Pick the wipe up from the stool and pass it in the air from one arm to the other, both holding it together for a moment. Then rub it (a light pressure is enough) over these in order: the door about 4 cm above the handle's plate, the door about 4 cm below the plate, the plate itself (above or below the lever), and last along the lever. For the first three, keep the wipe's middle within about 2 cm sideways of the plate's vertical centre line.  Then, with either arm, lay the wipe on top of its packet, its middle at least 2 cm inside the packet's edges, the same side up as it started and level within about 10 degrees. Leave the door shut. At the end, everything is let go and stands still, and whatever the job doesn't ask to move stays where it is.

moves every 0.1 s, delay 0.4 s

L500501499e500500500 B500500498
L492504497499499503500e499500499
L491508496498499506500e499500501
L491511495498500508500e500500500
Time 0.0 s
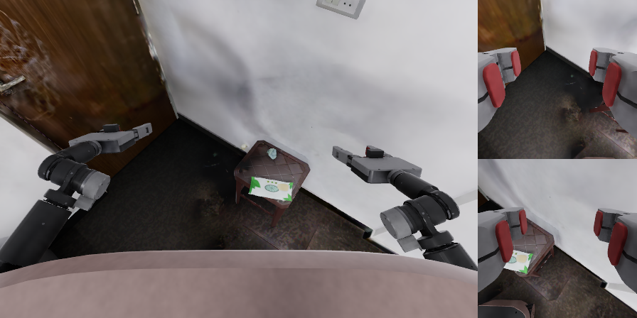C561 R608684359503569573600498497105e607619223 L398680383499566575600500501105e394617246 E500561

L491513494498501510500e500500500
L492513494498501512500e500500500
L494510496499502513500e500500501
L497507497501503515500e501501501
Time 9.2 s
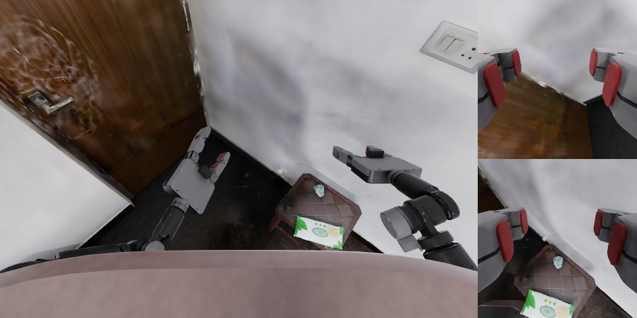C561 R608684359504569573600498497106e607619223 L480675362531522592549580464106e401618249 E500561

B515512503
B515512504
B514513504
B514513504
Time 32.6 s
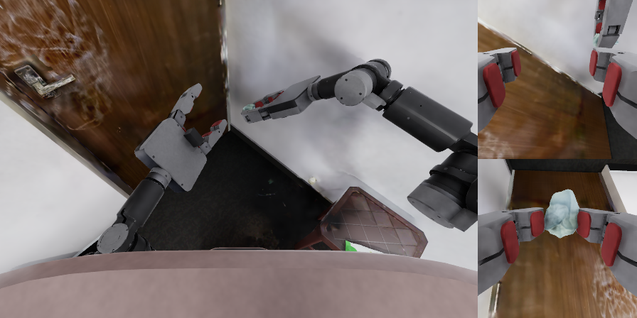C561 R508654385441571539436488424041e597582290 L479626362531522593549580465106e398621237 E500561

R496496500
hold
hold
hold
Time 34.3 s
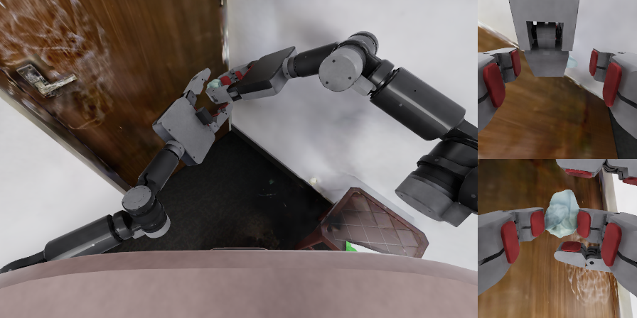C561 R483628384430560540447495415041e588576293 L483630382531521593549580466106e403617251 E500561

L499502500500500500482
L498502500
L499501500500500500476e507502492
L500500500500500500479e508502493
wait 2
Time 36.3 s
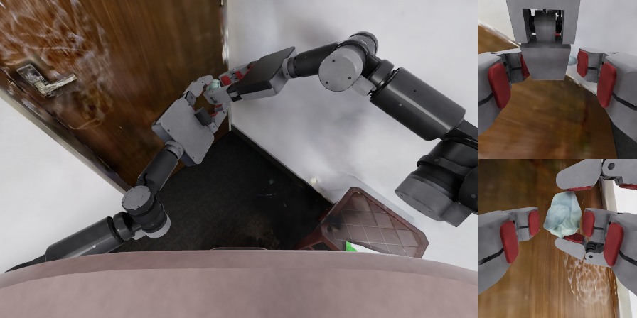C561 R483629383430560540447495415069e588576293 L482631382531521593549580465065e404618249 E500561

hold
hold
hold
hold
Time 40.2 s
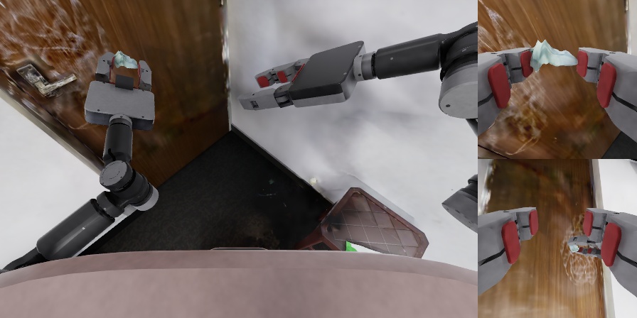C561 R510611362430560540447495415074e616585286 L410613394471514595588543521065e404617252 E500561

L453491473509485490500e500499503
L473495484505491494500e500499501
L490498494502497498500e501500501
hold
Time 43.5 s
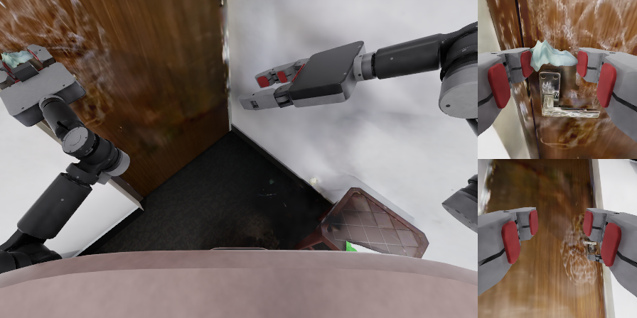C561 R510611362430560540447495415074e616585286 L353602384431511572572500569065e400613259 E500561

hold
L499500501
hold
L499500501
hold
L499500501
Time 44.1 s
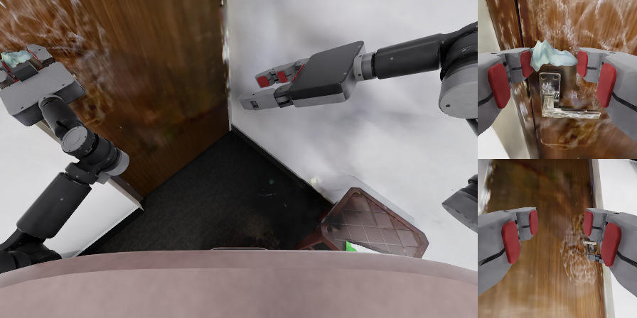C561 R510611362430560540447495415074e616585286 L352602384431511572572500569065e400613259 E500561

L499500501
L499500501
L499500502
hold
L500500500
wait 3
L496500497
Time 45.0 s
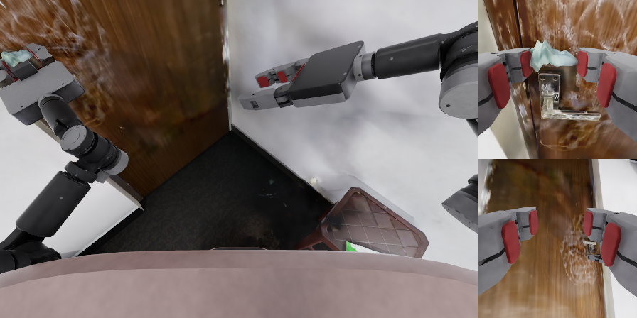C561 R510611362430560540447495415074e616585286 L352602385431511572572500569065e400613260 E500561

L493500494
L492500493
L493501493
L494500494
L494500495
L495500495
L497500497
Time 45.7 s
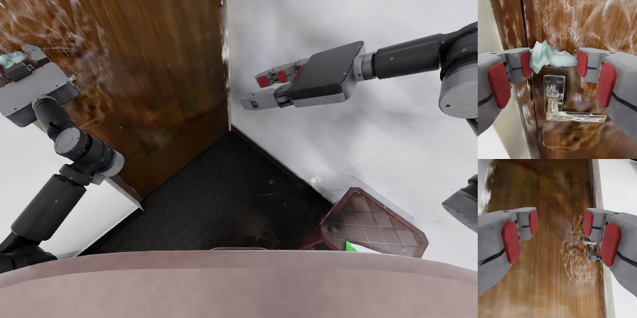C561 R510611362430560540447495415074e616585286 L349602383431511572572500569065e398614258 E500561

L501500501
L503500503
L503500503
L503500503
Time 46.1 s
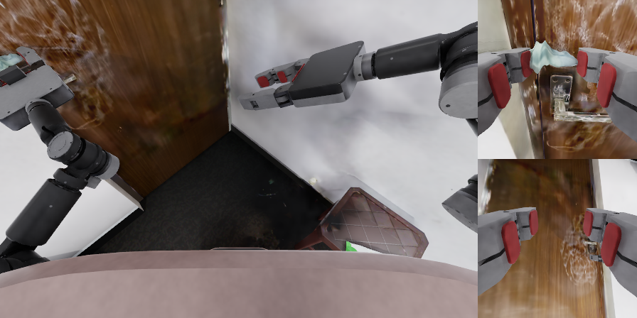C561 R510611362430560540447495415074e616585286 L347602381431511572572500569065e397615256 E500561

L503500503
L503500503
L503500503
L502499502
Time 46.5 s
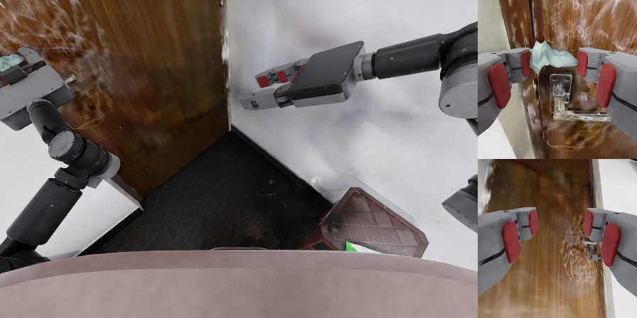C561 R510611362430560540447495415074e616585286 L347603381431511571572500569065e397614256 E500561

L502499502
L502500502
L502500502
L502500502
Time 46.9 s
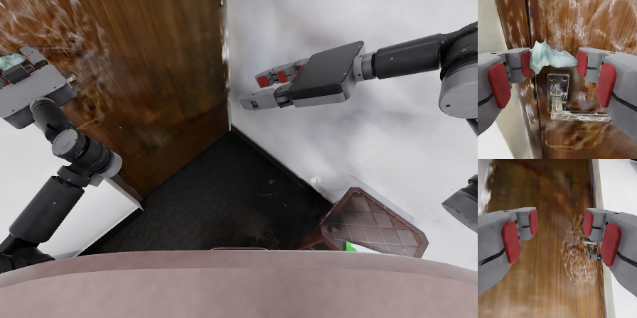C561 R510611362430560540447495415074e616585286 L348603382431511571572500570065e398614257 E500561

L502500502
L502500502
L502500502
L502499502
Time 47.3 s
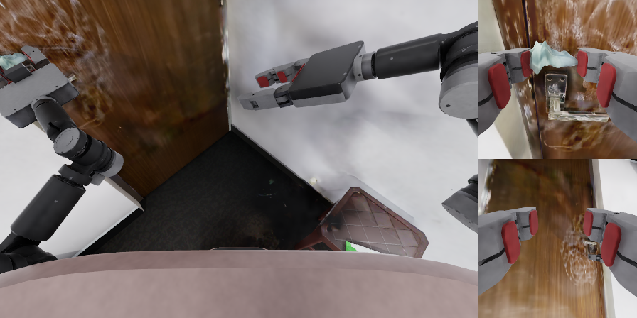C561 R510611362430560540447495415074e616585286 L349603383431511571572500570065e398614258 E500561

L502499502
L502500501
hold
hold
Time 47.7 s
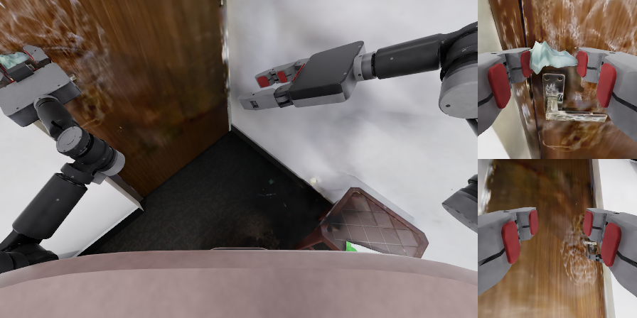C561 R510611362430560540447495415074e616585286 L349603384431511571572500570065e399613259 E500561

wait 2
L499500499
L497500498
L497500497
L497500497
L497500498
L498500498
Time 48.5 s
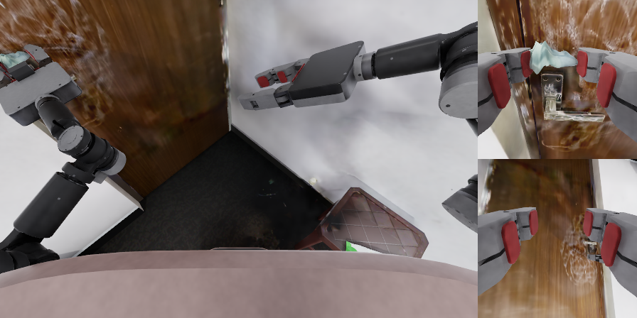C561 R510611362430560540447495415074e616585286 L350602384431511571572500570065e399613259 E500561

L498501498
L498501499
L498500499
L498500498
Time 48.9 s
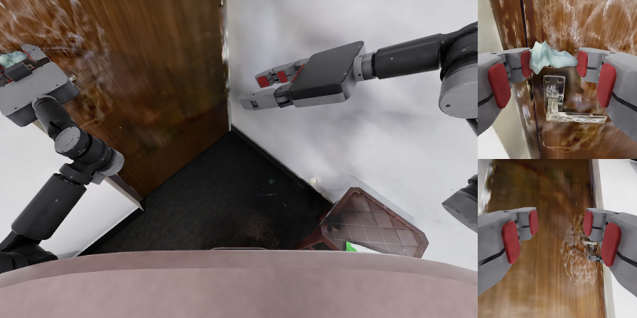C561 R510611362430560540447495415074e616585286 L349602383431511571572500570065e398614258 E500561

L498500498
L498500498
L498500498
L498500498
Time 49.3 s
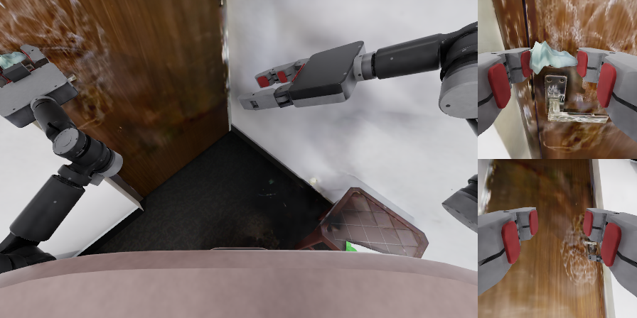C561 R510611362430560540447495415074e616585286 L348602383431511572572500569065e398614258 E500561

L498500498
L498501499
hold
hold
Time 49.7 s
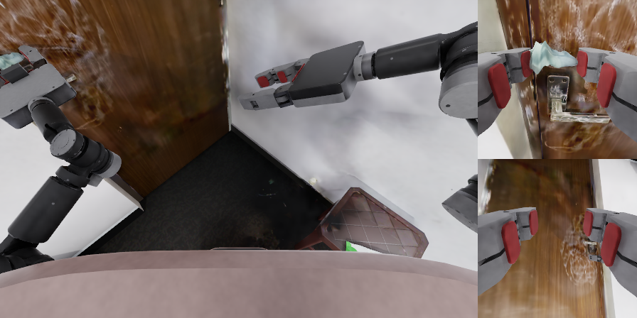C561 R510611362430560540447495415074e616585286 L348602382431511572572500569065e397614257 E500561

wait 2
L505509496e502502496
L519529485498499500500e506506487
L534548473e511509478
L545552467e513510472
L543544467500501500500e513508474
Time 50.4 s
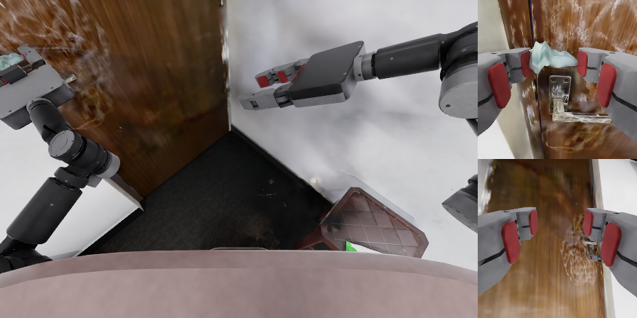C561 R510611362430560540447495415074e616585286 L347602381431511571572500570065e397615256 E500561

L531527477e509505482
L513510490e503502493
L503501498
hold
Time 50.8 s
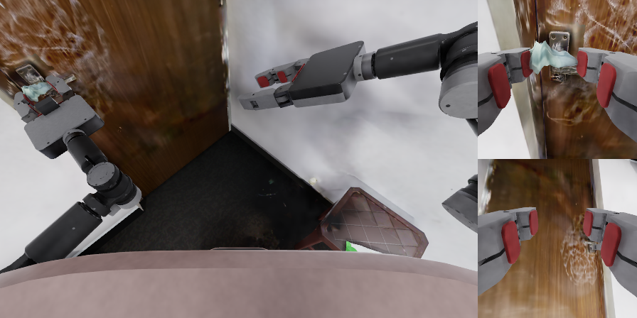C561 R510611362430560540447495415074e616585286 L361620370430512570571500571065e401618248 E500561

hold
hold
L500501503e499500501
L502505509501501500500e498499505
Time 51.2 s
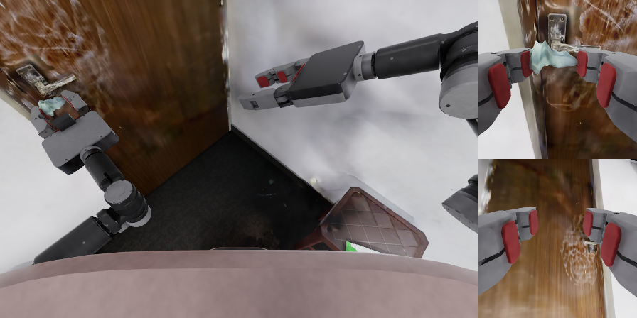C561 R510611362430560540447495415074e616585286 L366626365430512571571501570065e403619244 E500561

L503510516501502501500e497498510
L501515522501502502500e497496515
L498519525501502502500e496494519
L494524526e496493521
L488527524e496492523
L481527521e495491522
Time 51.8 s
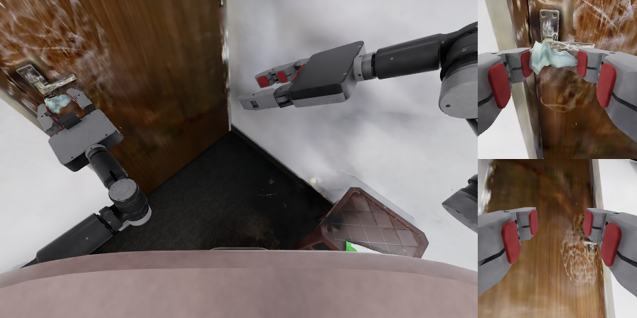C561 R510611362430560540447495415074e616585286 L368629370432511573573500568065e402618247 E500561

L477527516499499500500e495491520
L475525511499498499500e495491518
L476520507499498499500e496492515
L480514504499498499500e497494511
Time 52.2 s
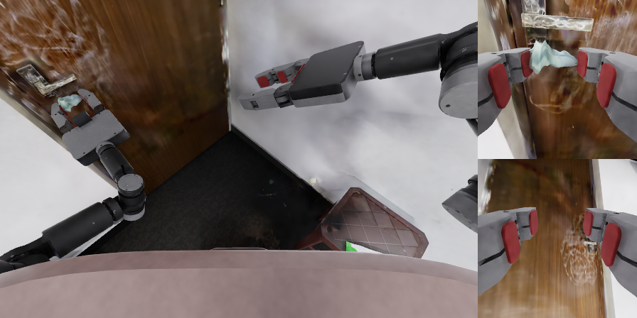C561 R510611362430560540447495415074e616585286 L365640380433510574574500567065e401615256 E500561

L487509502e498496507
L495503501e499498503
hold
hold
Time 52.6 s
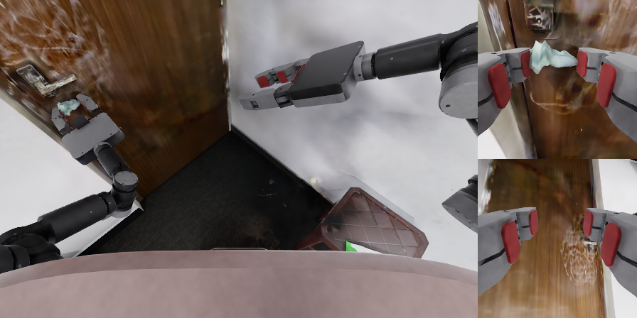C561 R510611362430560540447495415074e616585286 L355650385432512572573500569065e399611263 E500561

hold
hold
hold
L499500501
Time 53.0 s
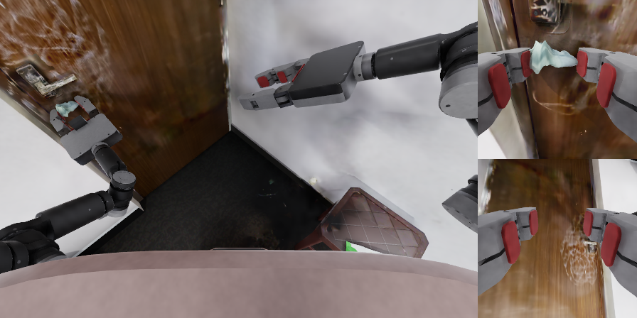C561 R510611362430560540447495415074e616585286 L353652385431512571572500569065e399611265 E500561

hold
hold
L499500501
hold
hold
L499500501
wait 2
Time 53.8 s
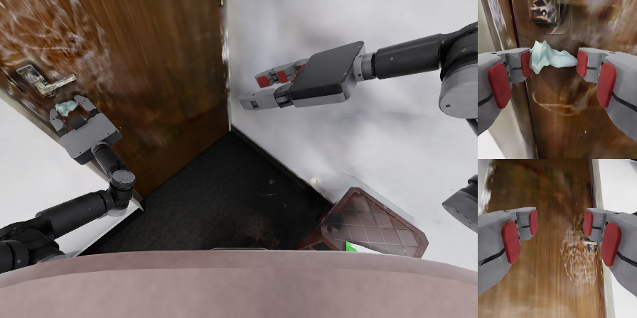C561 R510611362430560540447495415074e616585286 L352651385431512571572500569065e399610265 E500561

L499500501
hold
L499500501
hold
L499500501
hold
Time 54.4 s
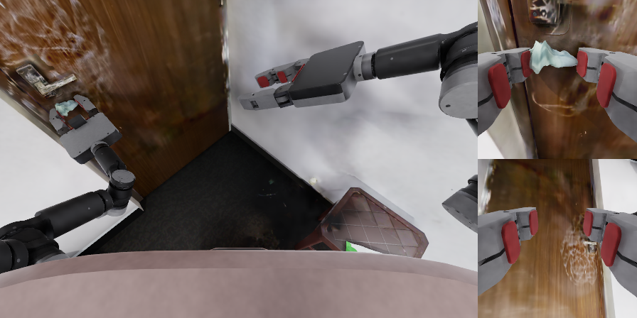C561 R510611362430560540447495415074e616585286 L352651386431512572572500569065e399610265 E500561

L499500501
hold
L500500500
hold
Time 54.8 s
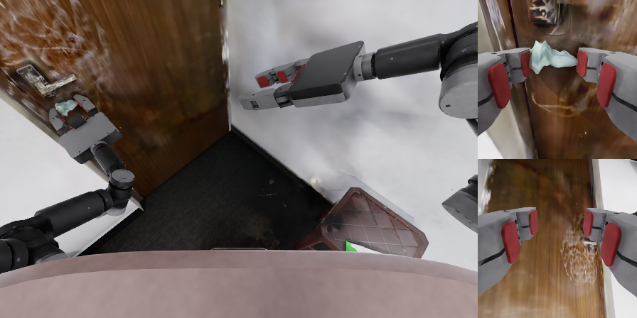C561 R510611362430560540447495415074e616585286 L352651386431512572572500569065e399610265 E500561

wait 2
L496500497
L493500494
L492500492
L492500493
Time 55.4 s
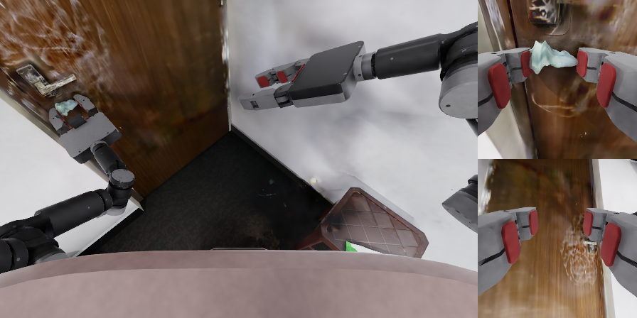C561 R510611362430560540447495415074e616585286 L352651386431512572572500569065e398610265 E500561

L493501494
L494501494
L495501495
L497500497
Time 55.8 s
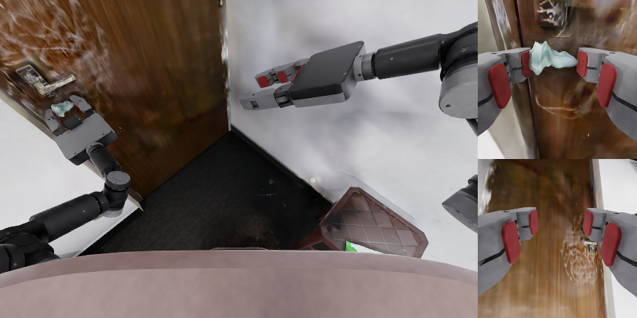C561 R510611362430560540447495415074e616585286 L349651384431512572572499569065e396611263 E500561

L501500500
L503501503
L503500504
L504499503
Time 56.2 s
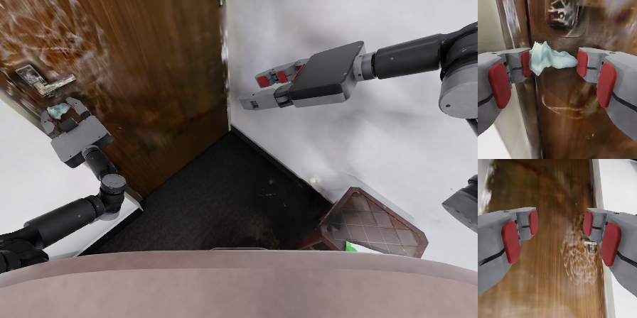C561 R510611362430560540447495415074e616585286 L347651382431512571572499569065e394612260 E500561

L503500503
L503500503
L503500502
L502500502
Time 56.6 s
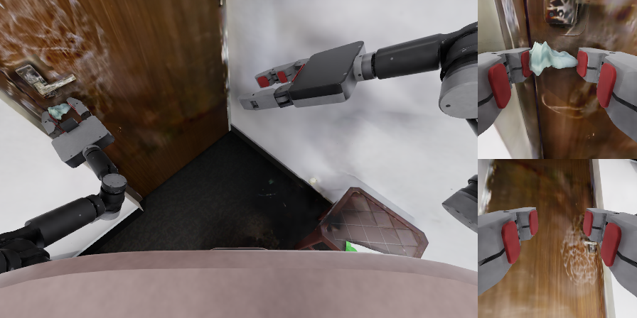C561 R510611362430560540447495415074e616585286 L347651383431512571572500570065e394612261 E500561

L502500502
L502500502
L502501502
L502500502
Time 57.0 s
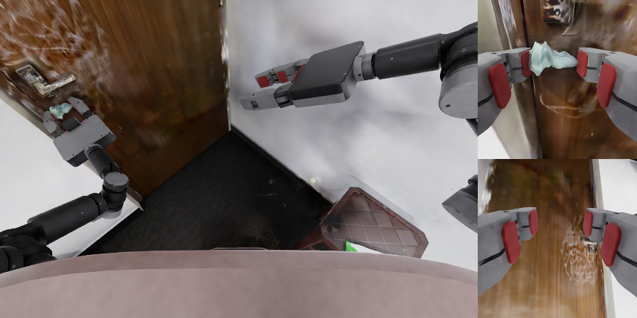C561 R510611362430560540447495415074e616585286 L348652384431512571572500570065e395612262 E500561

L502500502
L502500502
L502499502
L502500502
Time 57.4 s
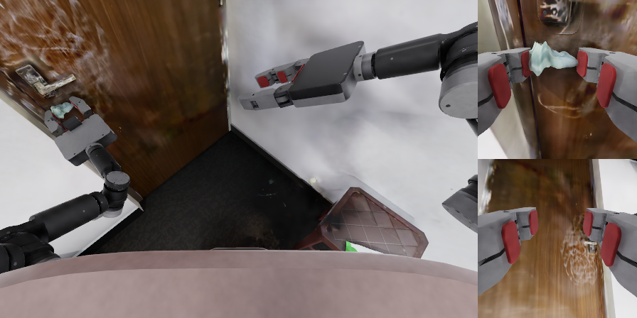C561 R510611362430560540447495415074e616585286 L348652384431512571571500570065e396611263 E500561

L502500502
L502500501
hold
hold
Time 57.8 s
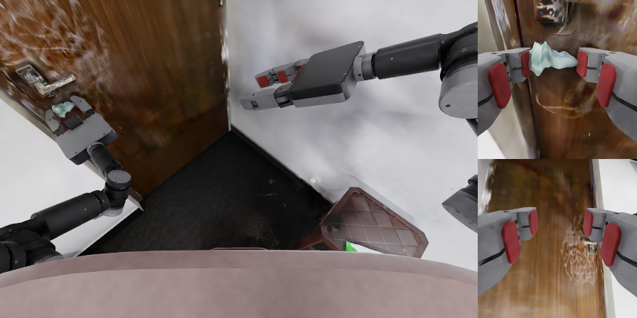C561 R510611362430560540447495415074e616585286 L349652385431512571571500570065e397611264 E500561

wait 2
L504498501e501500499
L515490502501502502500e503502497
L528481502501504503500e504505493
L538473500501504503500e507507489
L545466495502504503500e510508487
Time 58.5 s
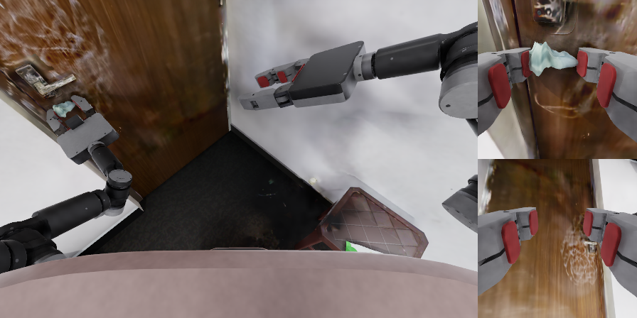C561 R510611362430560540447495415074e616585286 L350652385431512571571500570065e398610265 E500561

L548461489503504503500e511509484
L546460482503503502500e512509482
L539460475e512509480
L531462469e512508479
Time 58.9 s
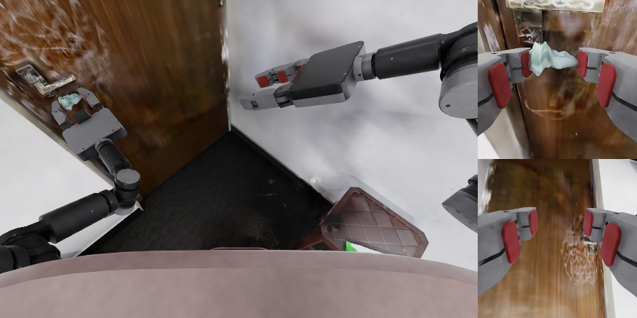C561 R510611362430560540447495415074e616585286 L362641386434508574575502566065e400612262 E500561

L521467465500499498500e513507479
L512474462499497496500e513505481
L504481462497496495500e513504483
L499488465496496495500e511503484
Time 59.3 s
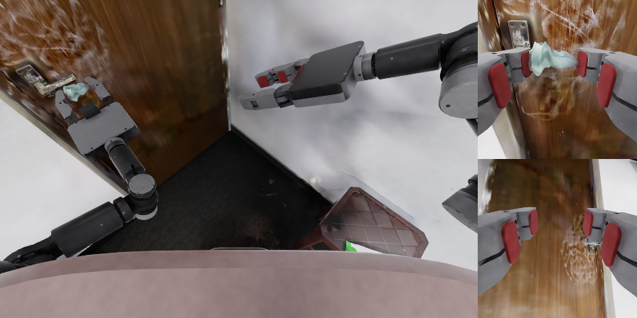C561 R510611362430560540447495415074e616585286 L380623377436503577577502564065e405616254 E500561

L496494470497496495500e509502487
L496498477497497496500e506502490
L497500487498499497500e503501493
L499501495e501501496
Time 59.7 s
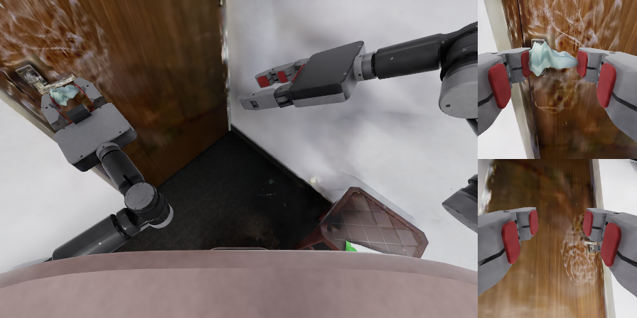C561 R510611362430560540447495415074e616585286 L384612361433508573574501568065e410618247 E500561

hold
hold
hold
hold
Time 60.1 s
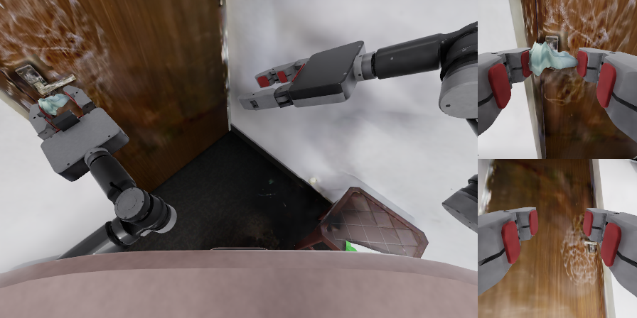C561 R510611362430560540447495415074e616585286 L382611353431514571571499570065e412618243 E500561

L496501512500501501500e496499506
L482505539500502503500e483497519
L459509563499502504500e470493533
L436509569499500502500e463488539
L427504557501497498500e466485535
L445499533501496497500e478488524
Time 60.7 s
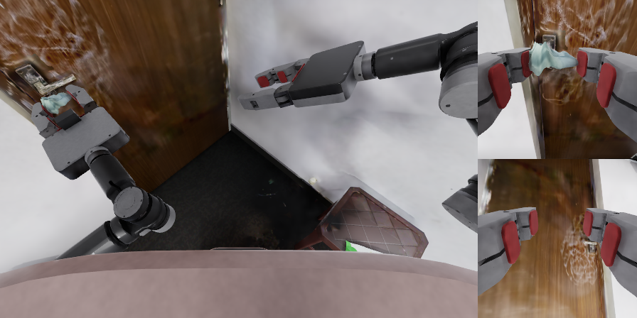C561 R510611362430560540447495415074e616585286 L381612358432514572573500569065e410618245 E500561

L476498512e491494510
L495498503
hold
hold
